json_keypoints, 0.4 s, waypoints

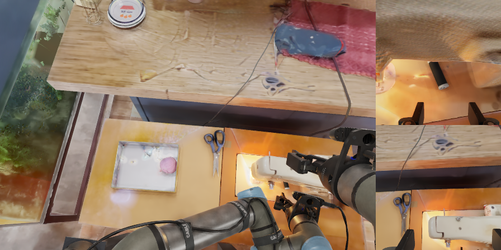R 371 -370 430, 49 0 -87, -3 -100 -1, 88. L 303 -445 70, 51 -13 -85, -17 -98 5, 55. Camera 220 -114 985, 34 8 -94, 10 -99 -4
{"right": {"points": [312.5, -369.7, 534.9, 372.4, -316.2, 430.8, 369.6, -423.8, 429.5]}, "left": {"points": [241.7, -429.0, 172.3, 296.6, -482.1, 72.3, 309.2, -407.8, 68.3]}}

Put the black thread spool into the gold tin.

{"left": {"points": [250.2, -430.8, 152.3, 310.4, -484.9, 55.9, 323.8, -410.5, 52.3]}}
